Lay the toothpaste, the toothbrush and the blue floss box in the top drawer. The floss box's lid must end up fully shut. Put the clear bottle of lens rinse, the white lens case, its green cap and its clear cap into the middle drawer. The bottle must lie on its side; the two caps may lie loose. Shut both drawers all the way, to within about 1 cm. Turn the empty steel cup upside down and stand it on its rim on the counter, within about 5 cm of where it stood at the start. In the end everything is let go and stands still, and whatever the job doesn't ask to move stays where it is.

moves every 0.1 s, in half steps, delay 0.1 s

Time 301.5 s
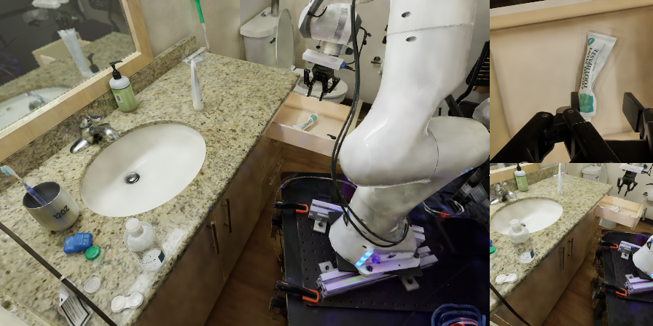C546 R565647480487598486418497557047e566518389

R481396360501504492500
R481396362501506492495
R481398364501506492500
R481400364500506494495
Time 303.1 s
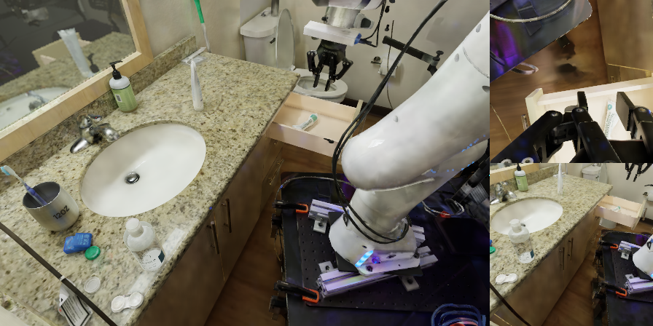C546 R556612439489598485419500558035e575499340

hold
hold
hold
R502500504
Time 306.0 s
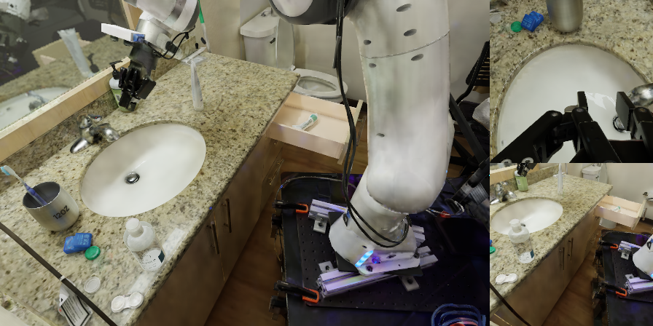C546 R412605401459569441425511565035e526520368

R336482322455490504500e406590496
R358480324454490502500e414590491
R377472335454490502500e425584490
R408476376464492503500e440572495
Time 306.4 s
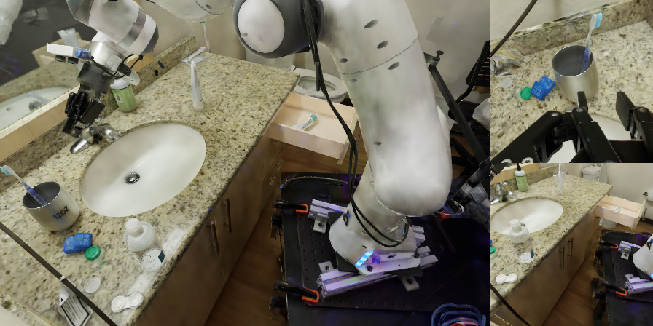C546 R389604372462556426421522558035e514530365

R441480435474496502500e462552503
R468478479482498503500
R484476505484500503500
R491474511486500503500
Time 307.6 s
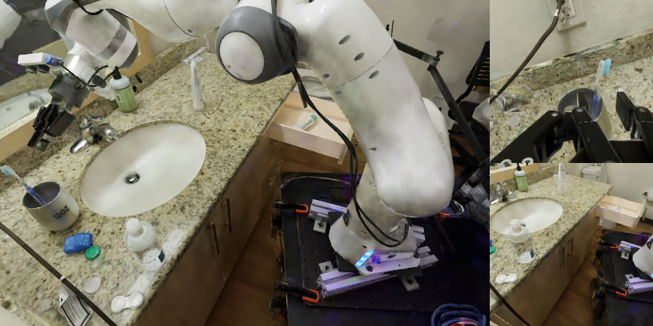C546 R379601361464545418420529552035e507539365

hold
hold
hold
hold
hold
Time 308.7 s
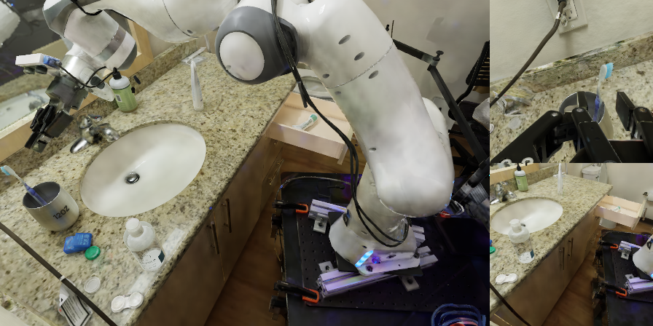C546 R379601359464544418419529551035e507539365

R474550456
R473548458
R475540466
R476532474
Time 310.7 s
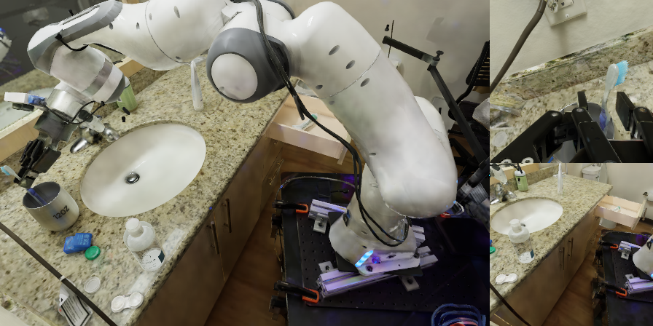C546 R372614345464544418420531552035e502544361

R494508500
R496506502
R498504504
R500500504
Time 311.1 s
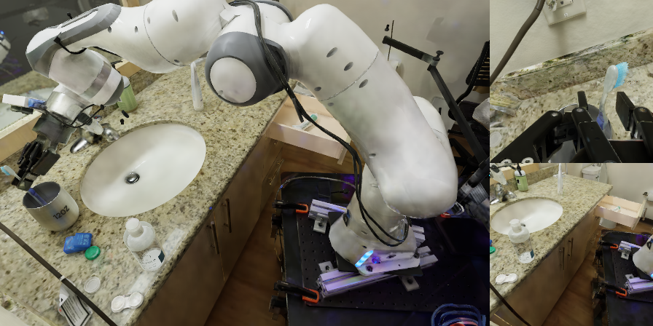C546 R371615344463544418419529552035e501545360

hold
hold
hold
hold
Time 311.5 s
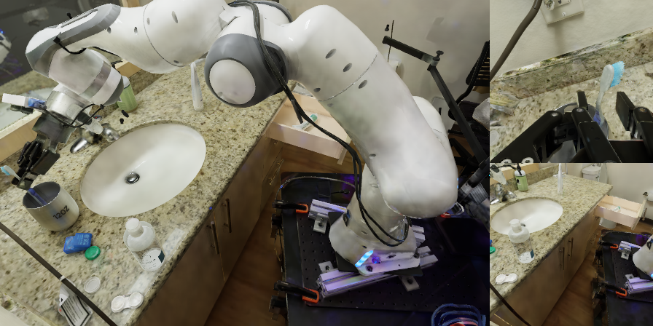C546 R371616345463545419419528552035e501546360

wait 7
R502500500500500498465
R502500500500502498465
R502500500500502498467
R502500500500502498477
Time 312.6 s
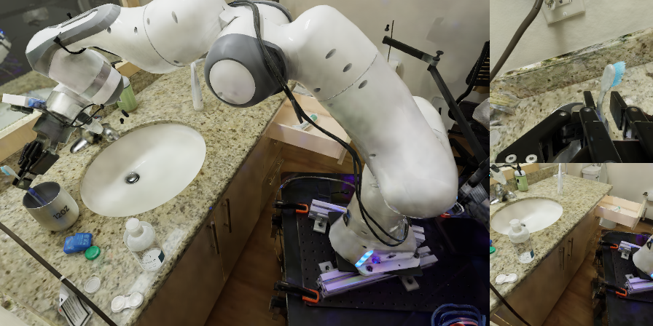C546 R371616345463545418419528552018e501546360

R502500498500502498486
R502500498500502498493
R502500498500502498493
R502500500500502498493
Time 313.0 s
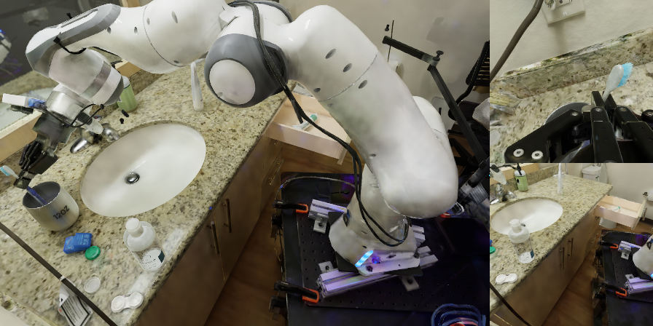C546 R371616344463545418419528552007e501546360

hold
hold
hold
hold
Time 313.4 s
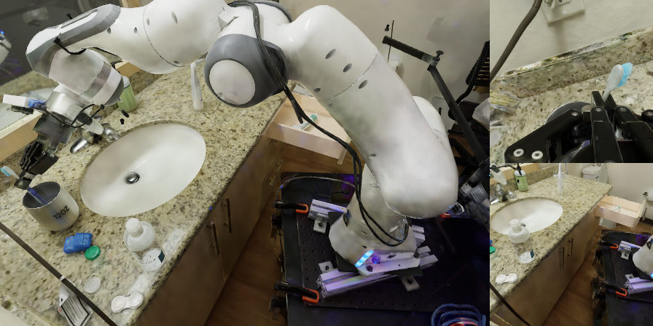C546 R371616344464545418420529552006e501545360

R504480498
R510462495
R508434497
R504412498
R500386500
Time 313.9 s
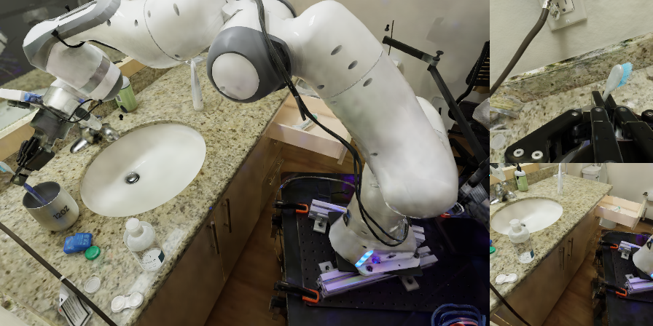C546 R371610344463545419420529553006e503542359

R498368502
R511362513
R522362526502494498493
R543380544502494498493
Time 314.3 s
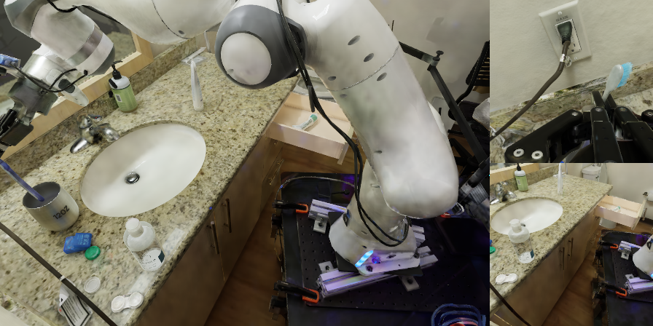C546 R371590345461543419421529554006e507536358

R560396557504494496493
R550438548502494496493
R540474531502494496493
R525502512502494496493
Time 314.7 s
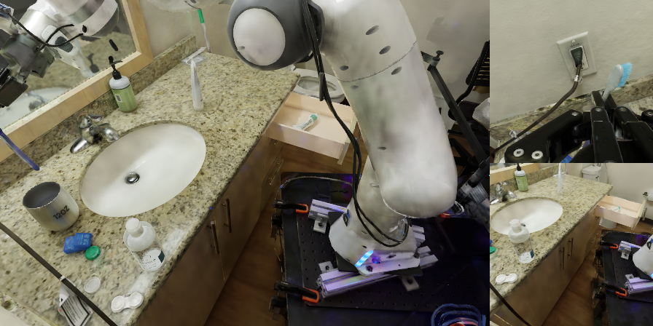C546 R376573351460543419421528554006e512530359

R516518499502492496493
R512518497504492496493
R510514497504492496493
R506510499504494498493
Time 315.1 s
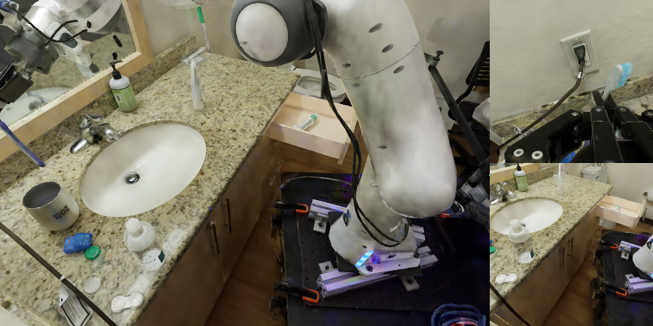C546 R378573352462544419421529553006e513529360

R502504500
hold
R498498504
R496496506
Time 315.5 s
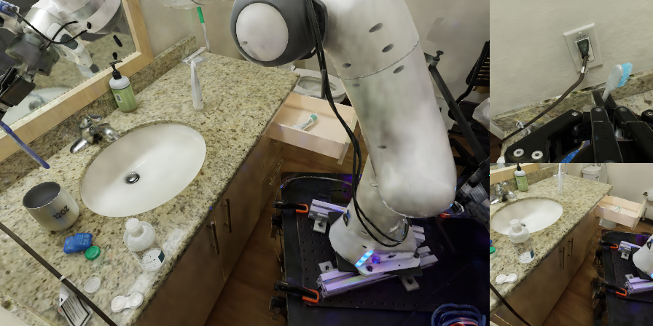C546 R379575352464546419420529552006e513529360

R496498506
R496498504
R496502502
R496502500
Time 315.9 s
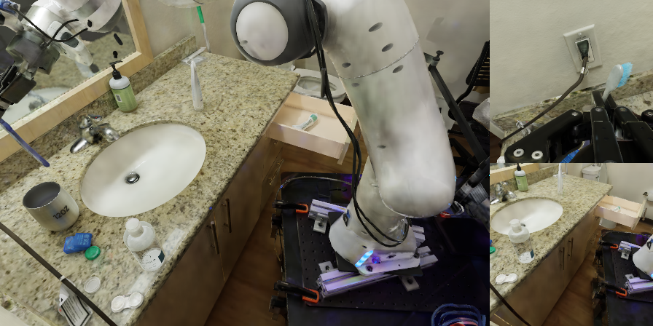C546 R379574352463545419420529552006e513529360

R496504500
hold
hold
hold
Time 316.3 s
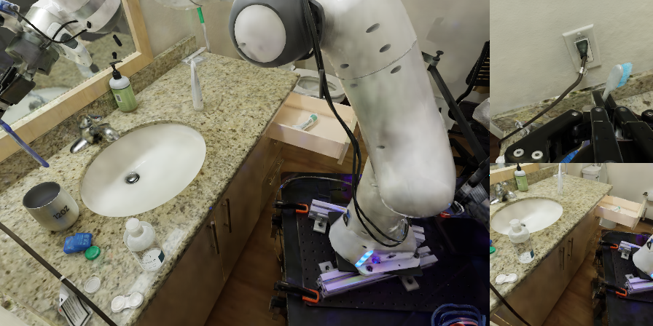C546 R378574352464545419420529552006e512530361

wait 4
Re502498500
R504500504500500502493e502496500
R505500510502498504493e504496502
R508502519505498506493e506494504
R514502527509496511493e507494507
R517504534511494515493e511492507
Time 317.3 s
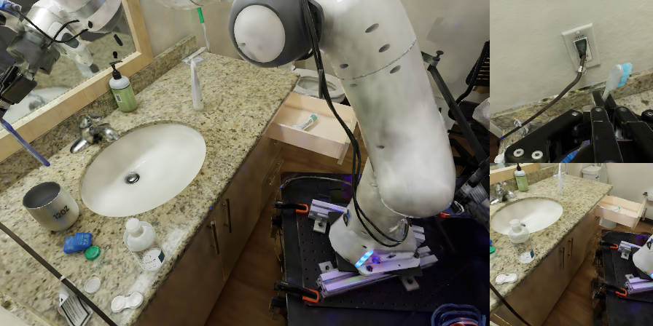C546 R378575354463546419419527552006e512530361

R521502540514492519493e513490509
R526502544516490521493e515486509
R532502551518488522493e519484510
R538500555520486524493e521482510
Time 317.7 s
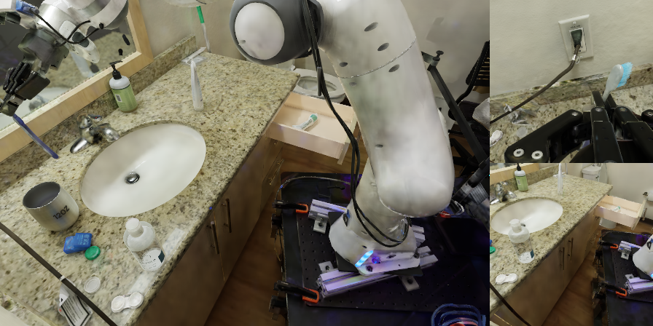C546 R380576360462548421416518551006e513530363

R543500560522484526493e525478510
R547500566526484528493e527476510
R552502571528482530493e529474508
R556504573528480530493e531472509
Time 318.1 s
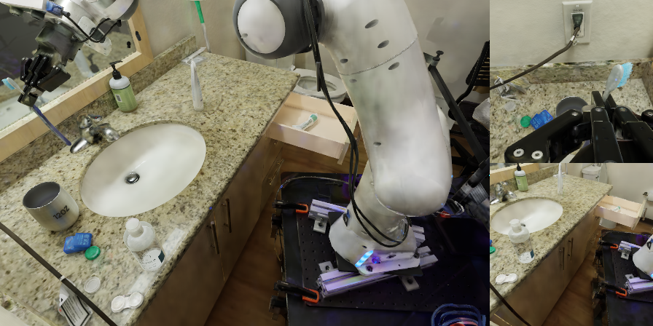C546 R385577370462552423411502546006e515529366

R564506576530478531493e535470509
R570508578529478533493e537468509
R574508580531476533493e540466507
R582508581531474533493e542464505
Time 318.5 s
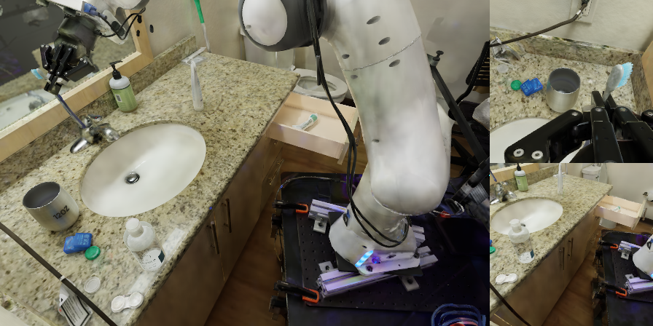C546 R391578383461557427408482535006e518528369

R586508581533472533493e544462504
R592508582535470535493e546462504
R596508582535468535493e548460502
R602508583535466533493e550460502
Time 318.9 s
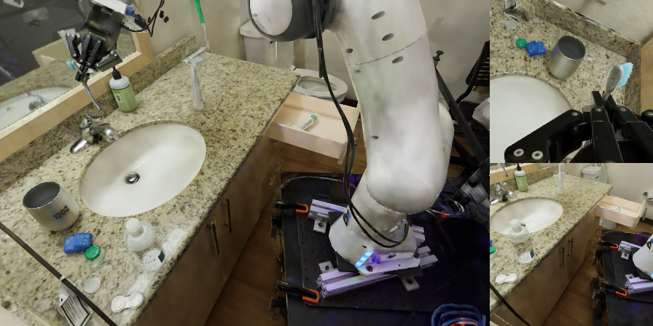C546 R401580397461563432409463518006e522526372

R606508583535464533493e550460500
R610508581535462533493e550460498
R614508580535460533493e552460496
R618506578535460533493e553460494
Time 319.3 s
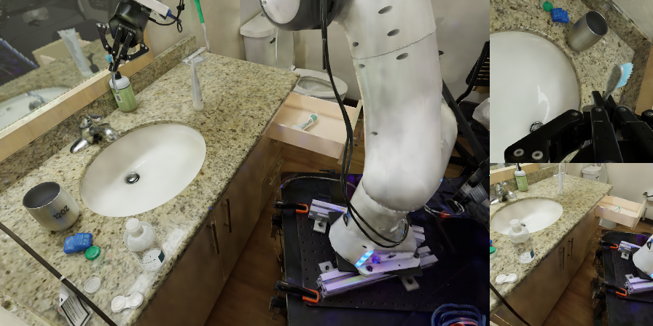C546 R415582412463568437415448494006e527523375

R622506576536458531493e555460494
R626504573536456531493e555460492
R631504569536454529493e555460490
R633504565536452529493e555462488
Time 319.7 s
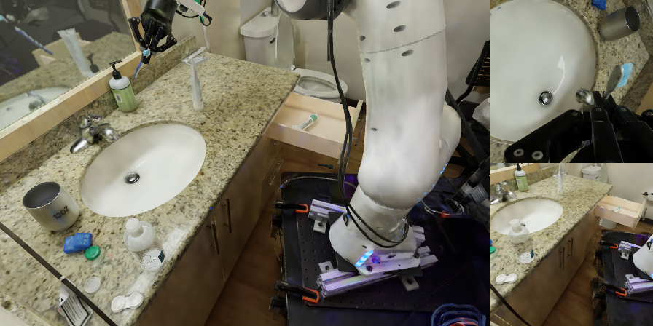C546 R429583425464573442425441471006e532521377

R635504563534452529493e553462486
R638502558532450527493e553462484
R640502554532450527493e553464484
R642502550530448527493e554464482
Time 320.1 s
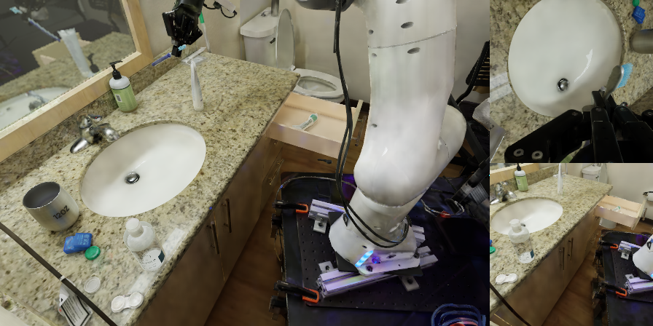C546 R450585440468579448445440442006e539518378

R643500544528448524493e552466480
R645500540528446524493e552466478
R644500536526446522493e550466476
R644498530524446522493e550468474
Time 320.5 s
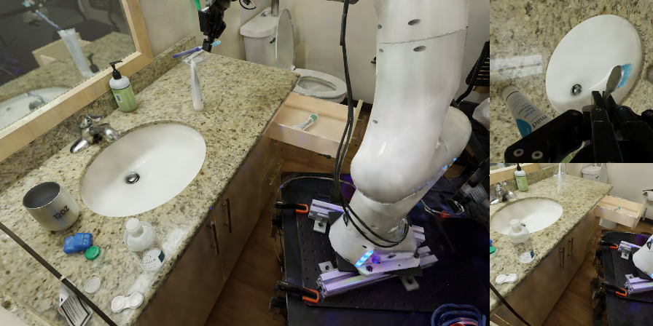C546 R469585449472583451465444425006e545516379

R643498524524446522493e548468474
R643496518522446522493e549468470
R642496512520446522493e549468470
R640494508518446520493e547470468
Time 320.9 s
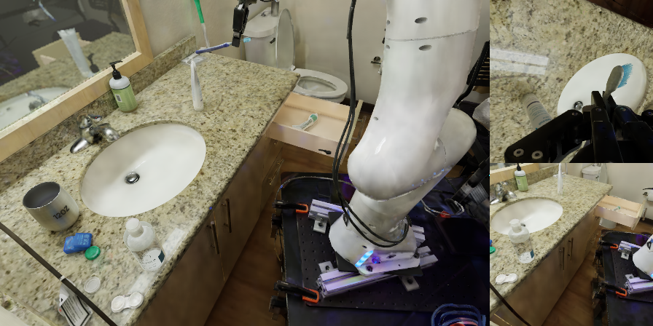C546 R493586457477586455494452412006e551513379

R636494503516446519493e545472468
R633494499516446519493e543472467
R629494493514446519493e541474465
R627494488512448519493e539474463
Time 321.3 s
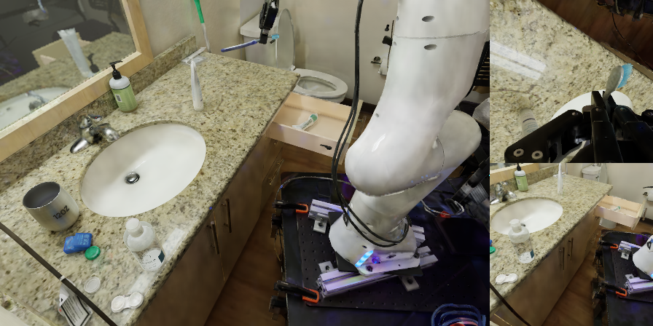C546 R513585461483588456519460411006e557511377

R624494484510448519493e537474463
R620494482510450519493e535476463
R614494477508452519493e533476463
R608492475508452519493e531478460
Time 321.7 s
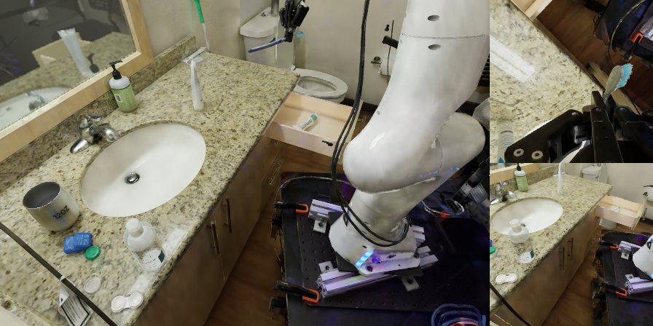C546 R533585462487589457542465416006e561509376

R603492470506454519493e529478460
R599492468507456517493e527478460
R593492466505458516493e527480462
R587494465505458516493e525480462
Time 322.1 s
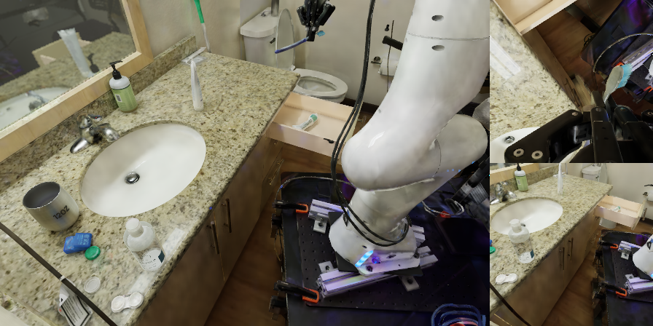C546 R549584461491589456560470426006e565508374

R581494465505460516493e523482462
R575494464503462516493e521482464
R569494464503464516493e519484463
R563494463503468516493e519484465
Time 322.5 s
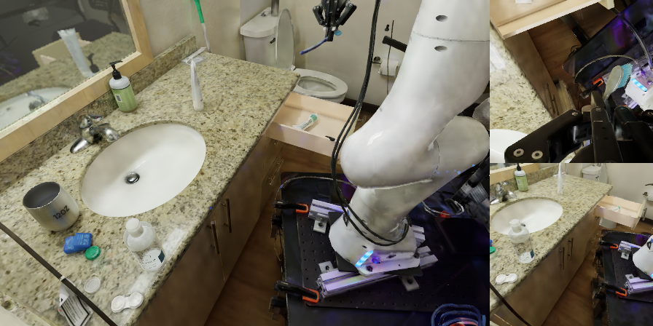C546 R562583459494589455573473437006e568507372

R557496465503470516493e517484465
R551496464501472514493e515486467
R545496466501474514493e513486467
R537498467501476512493e513488469
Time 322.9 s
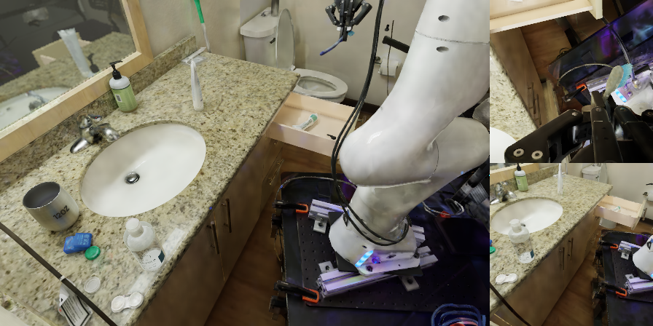C546 R572582457496589454581477447006e570506370

R531498470501478512493e510488471
R524498472501482510493e508488471
R516498473503484510493e506488470
R508500477503488508493e506488472
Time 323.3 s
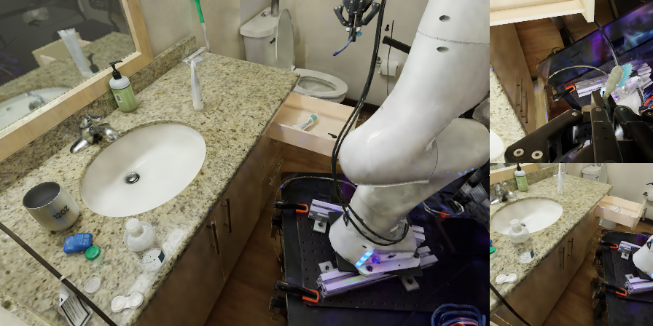C546 R577581455497589454586478453006e571506369

R502500478503490508493e504490474
R500502480503492508493
R497502482503492506493
R497502484503492506493
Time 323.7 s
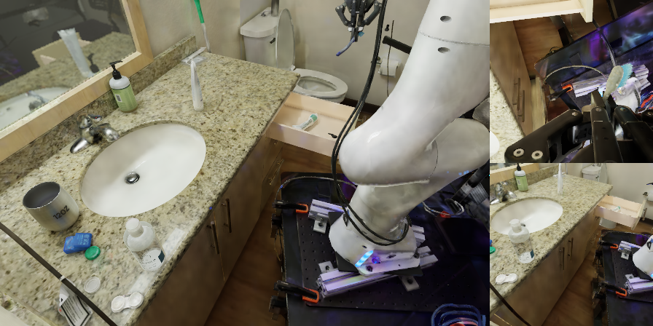C546 R578581454497589454587479454006e571505368

R497502484503492506493
R497502488503494506493
R497502492504496504493
R496504498
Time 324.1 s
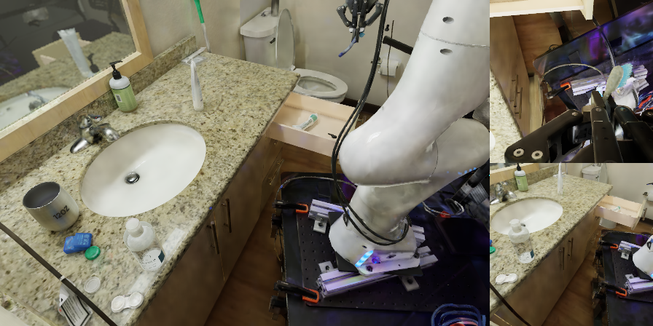C546 R578581452497588453588481457006e572505367

R496504502
R496504504
R498502506
R498500504
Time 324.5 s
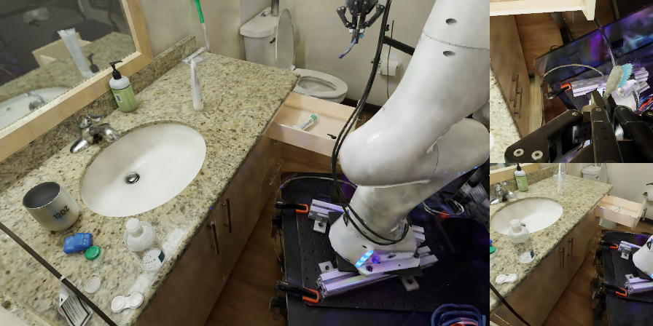C546 R578581451496589455589482458006e572504365

R500500504
R500500504
R500500504
R498500504
R498500504
R498500504
R498500504
R498500504
R498500504
R498500504
R500500504
R500500504
R500498504
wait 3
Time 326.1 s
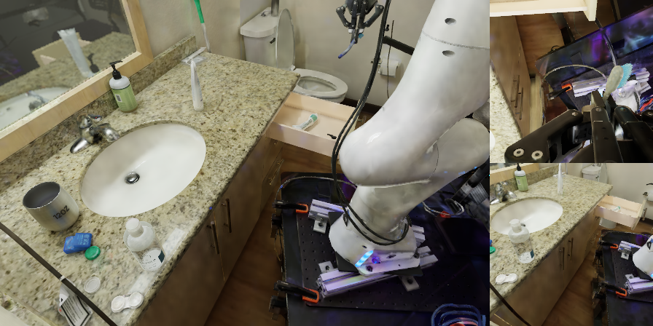C546 R578581452496589455589483457006e572504366

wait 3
R502516502
R503532508
R506560519
R510582527
